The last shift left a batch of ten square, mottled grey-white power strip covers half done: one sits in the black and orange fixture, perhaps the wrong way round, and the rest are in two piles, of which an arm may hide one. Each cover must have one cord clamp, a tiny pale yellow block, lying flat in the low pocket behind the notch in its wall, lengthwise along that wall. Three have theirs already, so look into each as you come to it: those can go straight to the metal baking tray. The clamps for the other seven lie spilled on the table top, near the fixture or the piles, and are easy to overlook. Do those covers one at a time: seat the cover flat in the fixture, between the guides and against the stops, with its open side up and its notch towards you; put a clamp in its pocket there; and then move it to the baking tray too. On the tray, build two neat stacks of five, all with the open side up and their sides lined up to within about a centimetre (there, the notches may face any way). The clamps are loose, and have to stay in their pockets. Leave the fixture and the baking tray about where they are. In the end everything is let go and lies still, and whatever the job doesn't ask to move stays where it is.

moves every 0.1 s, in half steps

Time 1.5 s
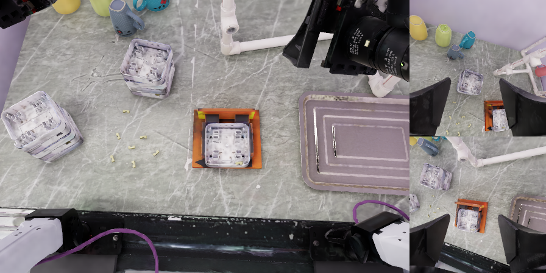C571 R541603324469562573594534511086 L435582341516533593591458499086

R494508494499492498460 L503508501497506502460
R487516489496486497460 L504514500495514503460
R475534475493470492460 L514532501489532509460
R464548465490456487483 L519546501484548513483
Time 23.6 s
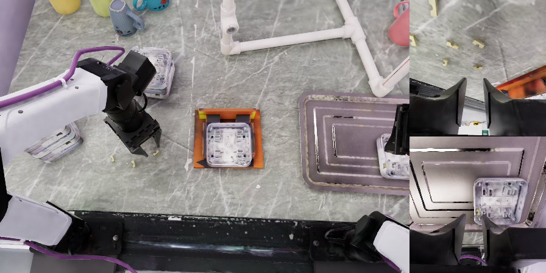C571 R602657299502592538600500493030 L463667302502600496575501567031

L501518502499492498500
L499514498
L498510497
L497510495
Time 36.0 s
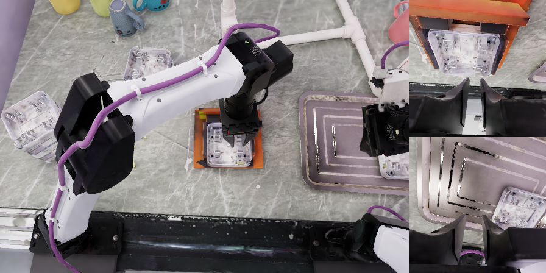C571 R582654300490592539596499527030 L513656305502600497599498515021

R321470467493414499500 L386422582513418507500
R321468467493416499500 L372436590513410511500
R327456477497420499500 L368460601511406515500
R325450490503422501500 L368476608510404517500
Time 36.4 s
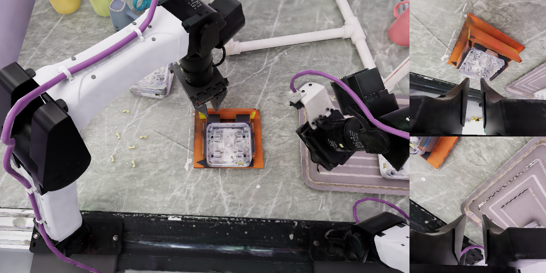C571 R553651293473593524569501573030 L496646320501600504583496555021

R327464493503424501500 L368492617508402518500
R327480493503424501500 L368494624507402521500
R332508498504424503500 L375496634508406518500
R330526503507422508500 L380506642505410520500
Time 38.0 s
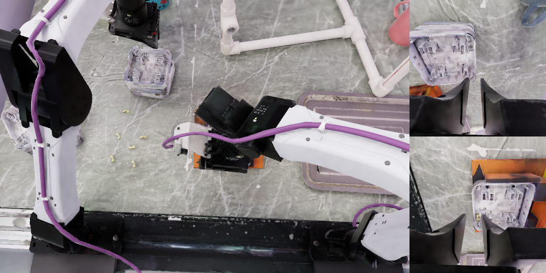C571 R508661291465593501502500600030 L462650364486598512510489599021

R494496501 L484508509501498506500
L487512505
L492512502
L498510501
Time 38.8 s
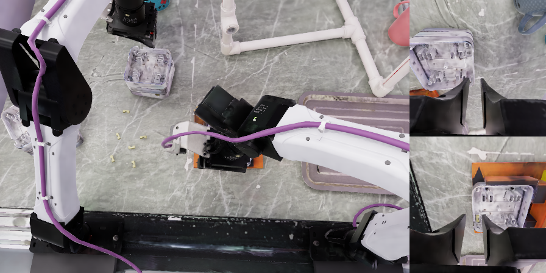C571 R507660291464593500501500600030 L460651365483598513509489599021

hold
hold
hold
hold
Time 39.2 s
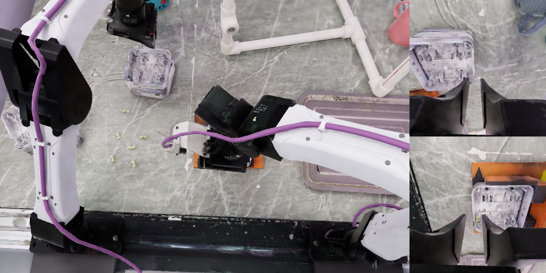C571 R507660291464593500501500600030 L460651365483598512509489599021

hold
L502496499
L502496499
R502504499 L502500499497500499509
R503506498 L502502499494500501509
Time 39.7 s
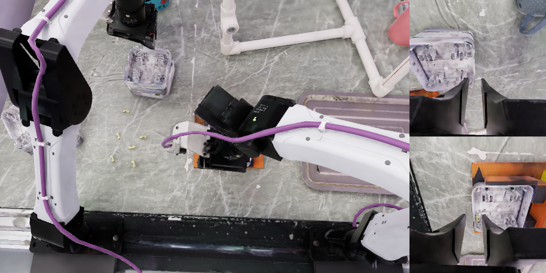C571 R507660291464593500501500600030 L460651365483598512509489599026

R504514500500500500500 L500510500488500502507
R508524502 L498520501483502503500
R510534501 L496532493480502505500
R512546498500500500500 L493540483475502505500
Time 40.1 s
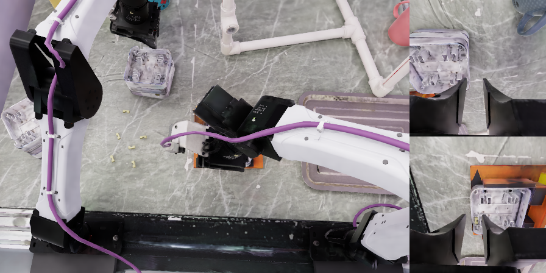C571 R506661292462593501501499600030 L461654367482598508510493599030

R515552494 L492534482481500504500
R515550494 L493528483485500502500
R512540498 L493518483489500501500
R512534498 L495516487493500499500
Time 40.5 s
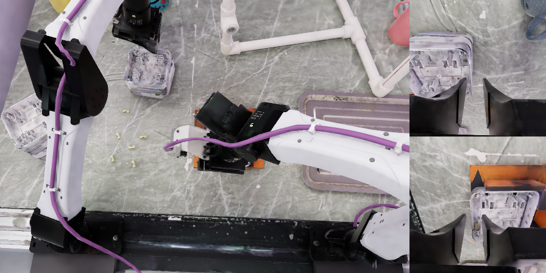C571 R507666291462593501501499600030 L461658366481598504511498599030

R512526498 L495514487493500499500
R515524494 L495510491
R515520494 L498496501
R517520493 L498494501
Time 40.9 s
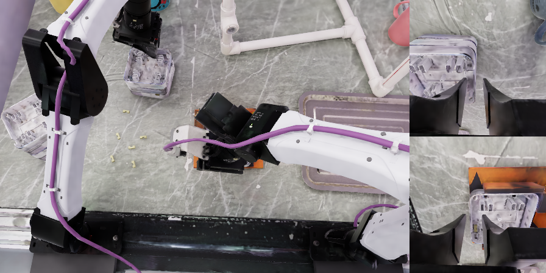C571 R506666292462592502502499600030 L460661365480598501511501599030

R519520494 L498494501
R519520494 L500494500
R517518493 L500492500
R509510495 L500492500
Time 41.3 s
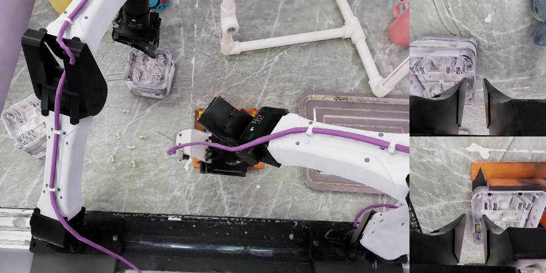C571 R508669290463593501501500600030 L460661365480598501511501599030

L502492499
L503492498
L503494498
L502494499
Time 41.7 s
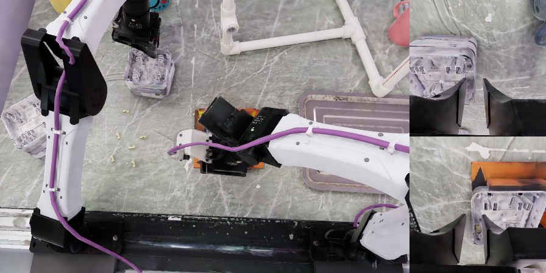C571 R508669291463593501501500600030 L460661365481598501510501599030

L502494499
L500494500
R502500499498500501470 L500494500500500500471
R502500499498500501470 L500494500500500500471
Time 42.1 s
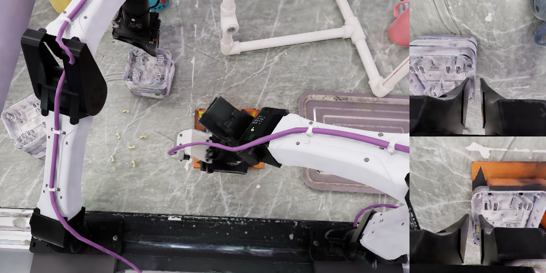C571 R508669290463593500501500600011 L460660365481598501510501599011

R502500499500500500482 L500494500500500500481
hold
R497496499 L498500497
R495496496501498497500 L499498498
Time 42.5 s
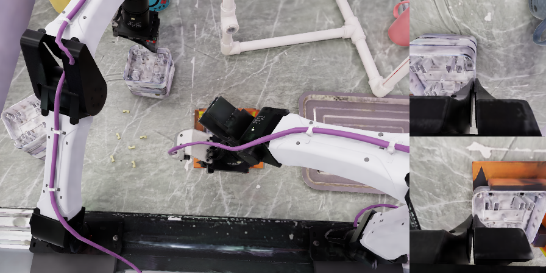C571 R508669290463593500501501600002 L460659365481598501510501599003

R494488494502498495499 L501490497
R493480495501500493499 L500482496
R494464494502500492499 L503474489500504500499
R493450495502500492499 L506468478498508501499
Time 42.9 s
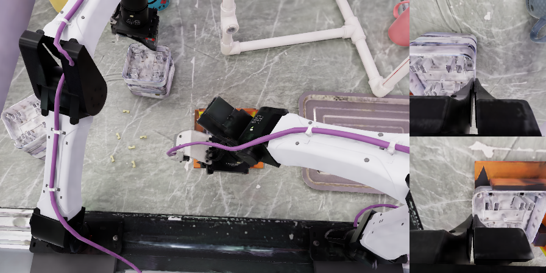C571 R508668289465594499500501600002 L460657365481598501511501599003

R494436497503502494499 L514454460498524501499
R493424499 L520438445501536502499
R508416502504512500499 L530430422503558501499
R525408504505520502499 L544432414506578499499
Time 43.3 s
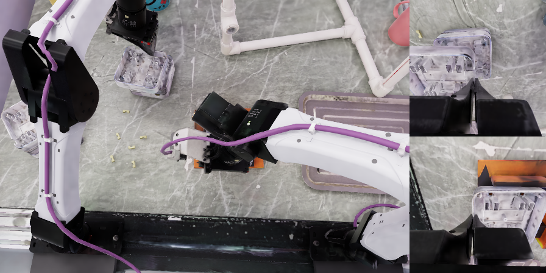C571 R509663289467594498500503600002 L461650355481598501527504596003

R567406506506540503499 L554452417508594498499
R603408509505558502499 L558470427510602497499
R651430512503582501499 L560490439507606496499
R686458504500596496499 L562502443507608496499
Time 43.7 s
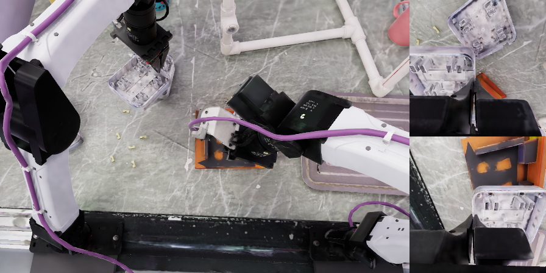C571 R523651291463592510526500597002 L468644341484598509568504574003

R703488499496602493499 L565504448506610494499
R703500499497604495499 L564504446506612494499
R699508499498604497499 L565500448506612494499
R696514498498602497499 L564500446506612494499
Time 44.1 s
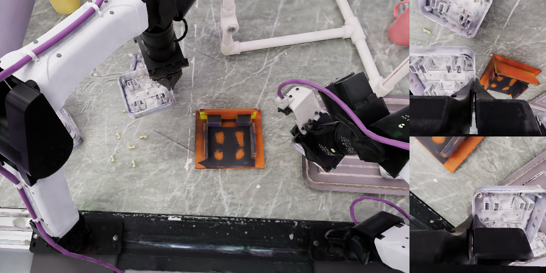C571 R555651292473592527573501569002 L477644331492599514596503529003

R693516498498600497499 L565502443506612494499
R692516496496596497499 L565504441504612495499
R678518495496586497499 L565508436504610495499
R662520494499574498499 L567512435504610495499
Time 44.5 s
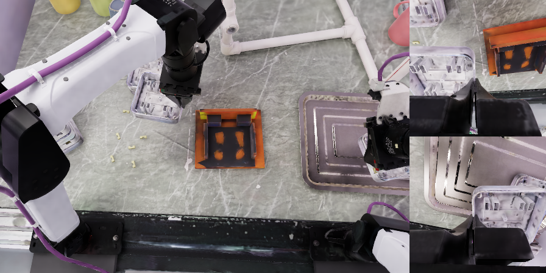C571 R586654292493593536599501515002 L486645319501599513597502477003

R623524498499554498499 L566520429503610496499
R593526507503538498499 L567522428503610496499
R554518515507518496499 L569524427503610496499
R530514517507508496499 L568524425504610495499
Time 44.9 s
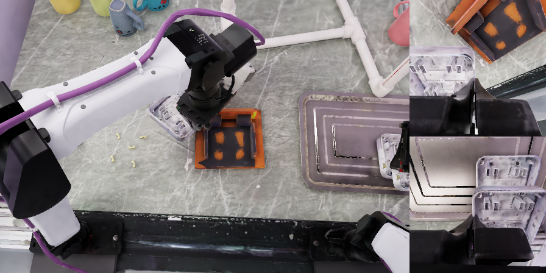C571 R600658290501594535600502492002 L495648306506599509572502430003

R513504516507500496499 L568524425504608495499
R508500514505498497499 L567526424504608495499
R506496510 L563526433504598495499
R503496510 L558530440504590495499
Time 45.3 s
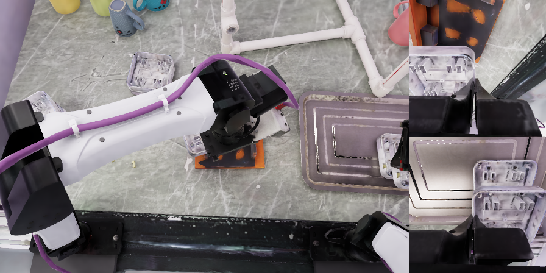C571 R601659292502593536600501492002 L503650293508600505528503404003

R502496508 L546538459503568494499
R503496505 L536544471502552495499
R503496505 L526548485502532495499
R502496503 L525548495502518495499
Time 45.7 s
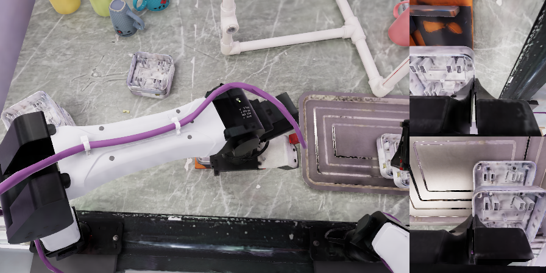C571 R601659292502593537600501493002 L506654288510599503504503400003

R502496503 L522544499500510496499
R502496503 L521540500500506496499
R502496503 L518536499
R502498503 L514534497
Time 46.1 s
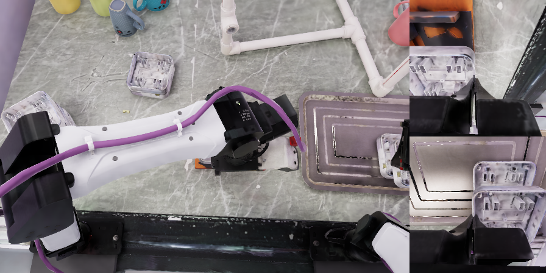C571 R601659292502593537600501493002 L507655288511599504502504400003

R502496503 L513532495
R501496502 L513530495
L513530495
L511530496
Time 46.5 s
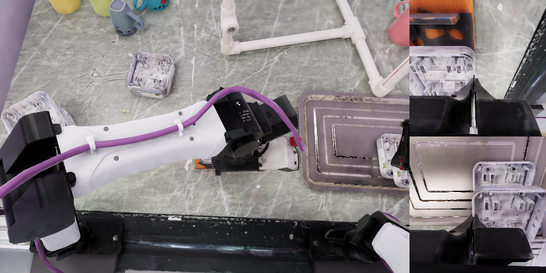C571 R601659292502593537600501493002 L508656289512599504501504400003

L509526495
L507516496
L506504499
L506498499
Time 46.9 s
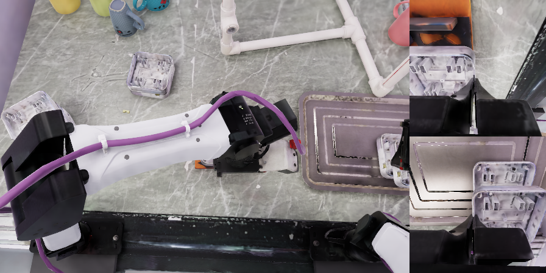C571 R601659292502593537600501493002 L509659288512599503501503400003

hold
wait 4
R499498507 L500500500
R499500514 L500502500
R499504523 L502508499
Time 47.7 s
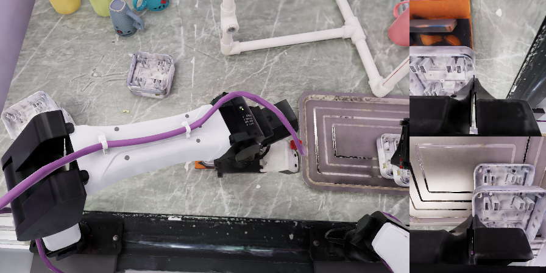C571 R601659293502593537600501494002 L509659288512599503501503400003

R502510533 L504514500
R505514538 L508522498499498498499
R506516540502504499499 L511526499
R509518532503504496499 L513524499
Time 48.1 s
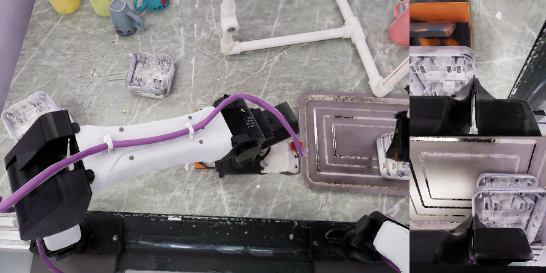C571 R600661297500593536600502496002 L510661288513599503500503400003

R509518525503506496499 L516520500498498497499
R509518516503506496499 L519512501
R508520510502506499499 L522506502
R506520503 L519500501
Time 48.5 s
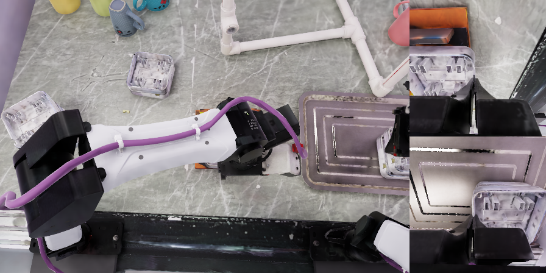C571 R601662300501592538600500496002 L511664288512599502500502400003

R503522498 L520496503
R501522493 L520494503502498495499
R500520491497506499499 L515494503502498495499
R499520489496506500499 L514494504502498495499
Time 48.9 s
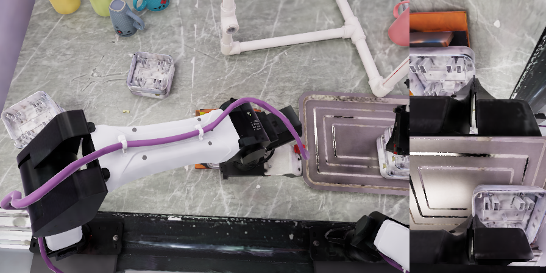C571 R602662301502592539600500496002 L512664288513599502499502400003

R498522488496506500499 L514494504502496495499
R497522486495504503499 L511494503
R497520486495504503499 L511494503
R496516489 L509494504
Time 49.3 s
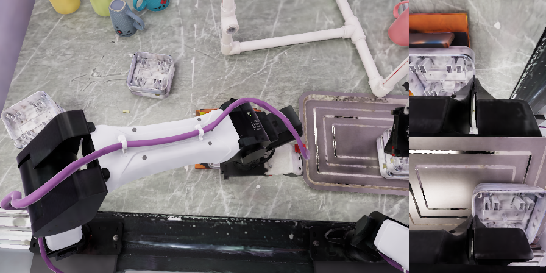C571 R601664300502592538600500494002 L512664288513599502500502400003

R499508494 L509496504
R501504497 L506496503
L506496503
L506496503
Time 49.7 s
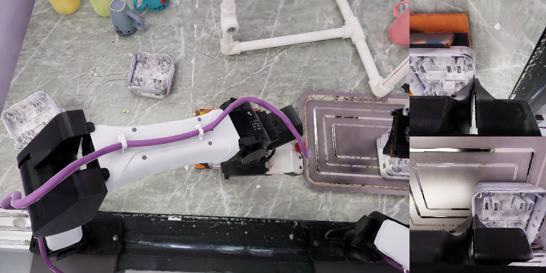C571 R601664300502593538600500494002 L513664288514599502502502400003

L505498504
L505498504
L505498504
L505498504
L505498504
L505498504
L504498503
L504498503
L504498503
L504498503
L504498503
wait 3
R500500500500500500529 L503502501
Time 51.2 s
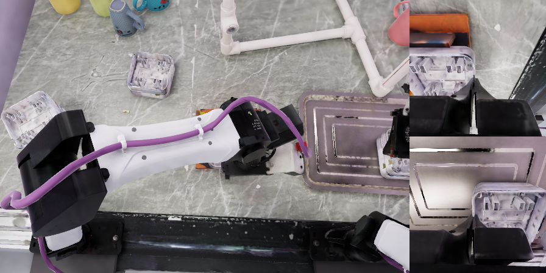C571 R601664300502593537600500494004 L513663288514599502502502400003

R499500498500500500529 L504504503
R500496500500500500524 L501508506501500497499
R499492498 L500514509500498496499
R499480498 L500522509502498495499
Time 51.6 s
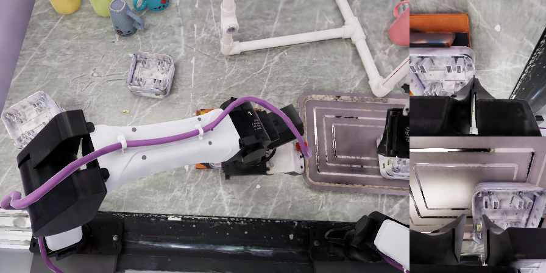C571 R601664300502593537600500494030 L514663288515599503502502400003

R499468498 L499530507501500493499
R500450500 L490534508
R503430505 L490534510
R506420510505500497500 L489526513
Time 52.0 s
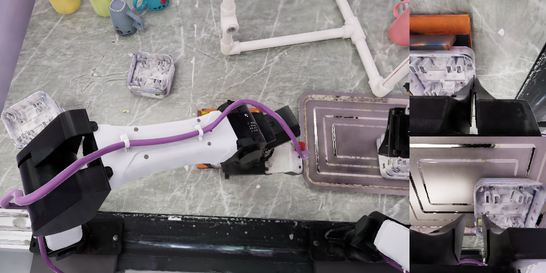C571 R601661299501593536600501494030 L514666289517598504501503400003

R504424507 L487524514
R501440502 L486520512
R499452498 L487520514
R500464500 L485520511
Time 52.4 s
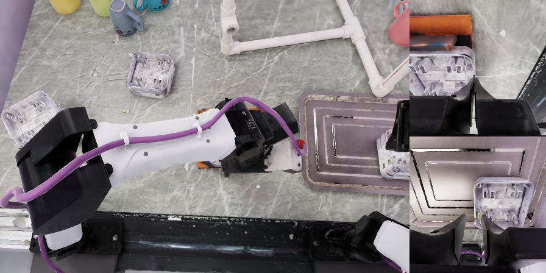C571 R601655299501593536600501494030 L514666290518598502501502400003

R501468502 L485520511
R505472504 L485520511
R504470507507500496500 L485520511
R505470509507500496500 L485520511
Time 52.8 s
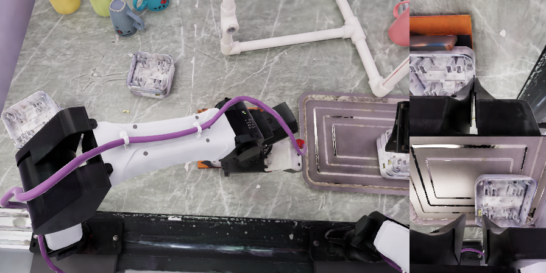C571 R601654299501594535600502494030 L514666290519598502501502400003

R505470509507500496500 L484520509
R505474509507500496500 L486518508
R503486505 L484514504
L484512504
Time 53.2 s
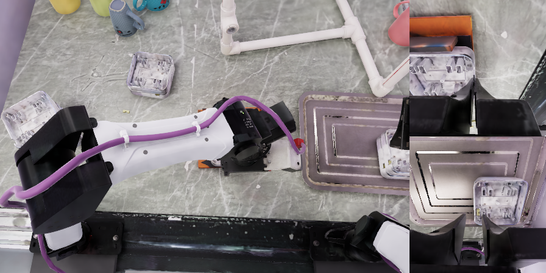C571 R601651300502592538600500494030 L514667290520598502501502400003

L484512504
L484512504501498506499
L484512504501498506499
L484512504501498506499
L484512504501498506499
L484512504501498506499
L484510504501498506499
L484510504501498506499
L484510504501498506499
L486508503498496505499
L485506502498496505499
L487504501498496505499
L486500499498496505499
L485502497498496505499
L481502495497496506499
L480506497497496506499
L478510498497496506499
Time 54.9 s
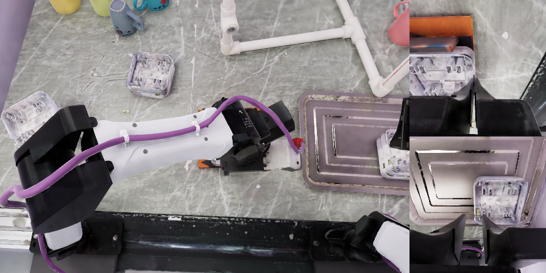C571 R601651300502593538600500494030 L514668291521598502501501400003

L479510500498496508499
L479510503498496508499
L479508503499496510499
L477508504499496510499
L477508504499496510499
L479508503499498510499
L479508503499498510499
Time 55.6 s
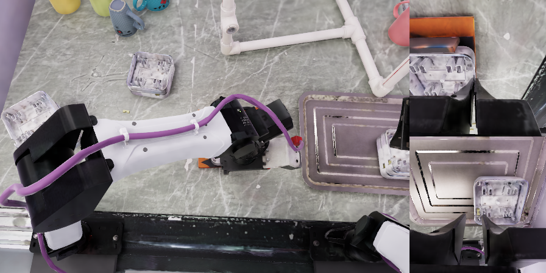C571 R601651300502593538600500494030 L514668291522598501502501400003

L479508503499498510499
L479508503499498510499
L478508501499498510499
L478508501499498510499
L479508503499498510499
L479508503499498510499
L479508500499498510499
L479508500500498509499
L480508502500498509499
L480508502500498509499
L480508502500498509499
L480508502500498509499
L478508501500498509499
L478506501500498509499
L473506501500498509499
L468504500501498506499
L465504499501498506499
L461504499503498505499
L461504499502498508499
L462506498500498509499
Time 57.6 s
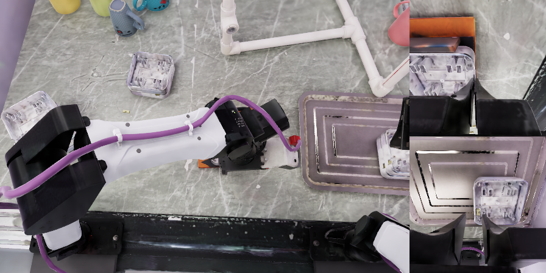C571 R601651300503593538600500494030 L514668291525597502502502400003

L469508497501498511499
L470508496501500513499
L472510495501500513499
L475510496501500513499
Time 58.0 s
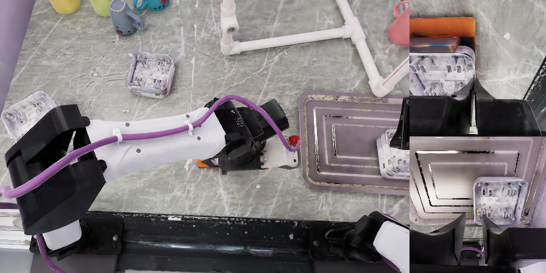C571 R601651300503593538600500494030 L514668291525597502502502400003

L475510496501498513499
L475510496501498513499
L475508496501498513499
L475508496501498513499
L475508496501498513499
L477508497501498511499
L477508497501498511499
L477508497501498511499
L477508497501498511499
L477508497501498511499
L477508497501498511499
L477508497501498511499
L477508497501498511499
L477508497501498511499
L477508497501498511499
L477508499501498511529
L475508500501498511529
L477502499500498509524
L498488488
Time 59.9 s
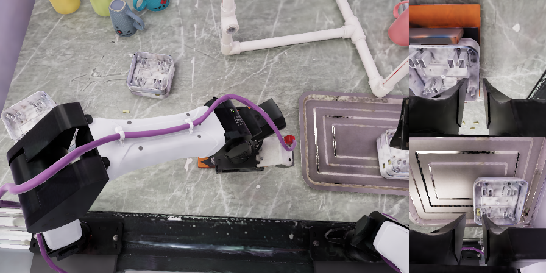C571 R601651300503593538600500494030 L511669293520598504502503400029

L499474489
L499460489
L507438484495500496500
L529416477493502488500
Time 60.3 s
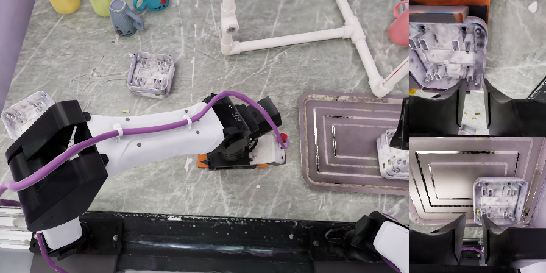C571 R601651300503593538600500494030 L505669295512599506504505400030

L529404479493494483500
L522402481493486483500
L497416490495466482500
L481426499496448484500
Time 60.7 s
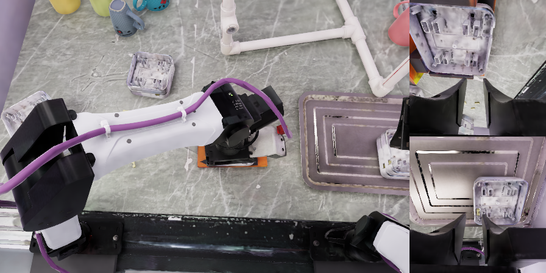C571 R601651300503593538600500494030 L502662296508599507511506401030

L460444506494428485500
L444466506491414489500
L434484505490404490500
L435488507490400490500
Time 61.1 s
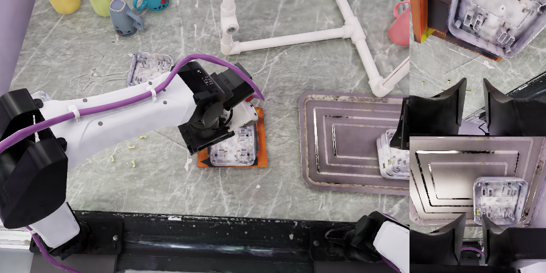C571 R601651300503593538600500494030 L488661302500600508549507413030

L440486508490400487500
L445484512494400485500
L446484514493400483500
L447486516493400483500
